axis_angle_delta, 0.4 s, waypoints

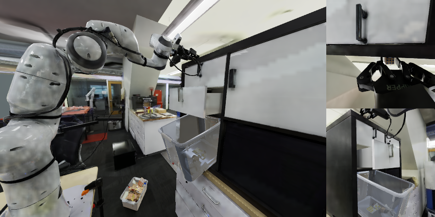R 821 94 785, 96 -20 -21, 21 98 1, 50. Camera 228 -465 523, 49 86 -15, 87 -49 1

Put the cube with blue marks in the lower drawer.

position: 0.0 0.1 0.1; rotation: -0.52 0.85 -0.03 0.6; gripper: 5.0
